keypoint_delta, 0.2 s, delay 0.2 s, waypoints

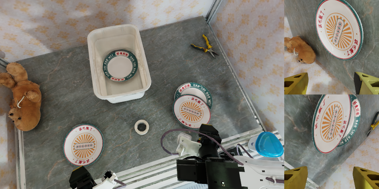R 232 598 31, 19 75 64, 5 -66 75, 55. L -200 598 -105, -42 69 59, 25 72 -65, 55. Camera 753, 0 95 30, 100 0 0

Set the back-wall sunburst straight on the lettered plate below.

R470561508502485521516498493 L501501500498502498497495503
